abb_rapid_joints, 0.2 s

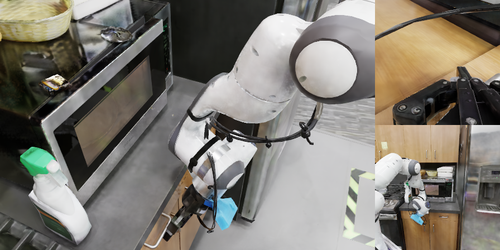R joints 6 53 8 -113 92 144 -98, 501 234 -121, 7 68 -73, -36 70 62, 0. Camera 145 453 705, 56 -45 -70, -63 -78 0
MoveAbsJ [6.1,53.2,8.0,-113.1,92.1,144.4,-97.7], vmax, fine, tool0;
g_MoveTo 0.0;

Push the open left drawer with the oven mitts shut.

MoveAbsJ [5.7,54.3,8.6,-109.3,92.9,143.2,-96.8], vmax, fine, tool0;
g_MoveTo 0.4;
